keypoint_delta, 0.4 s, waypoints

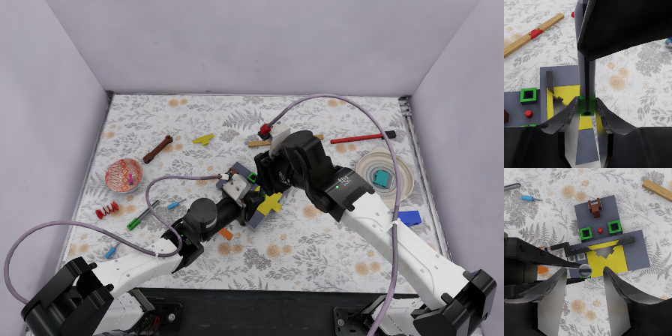R 28 662 322, -58 62 54, 76 15 64, 39. L 13 745 298, 76 16 64, 65 -15 -74, 16. Camera 909, 0 89 46, 100 0 0

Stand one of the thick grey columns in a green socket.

R497505503504503502497502496 L499500501491502510512498486
